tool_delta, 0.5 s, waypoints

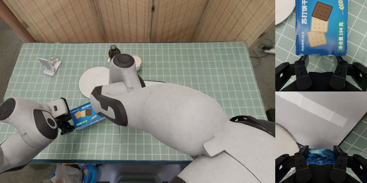R -114 779 258, -19 98 -9, 43 0 -90, 54. L -327 781 159, 18 98 9, 43 0 -90, 54. Camera 853, -2 93 37, 100 2 0

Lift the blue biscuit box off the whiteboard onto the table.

R400432524490500457500 L422518484509501458500
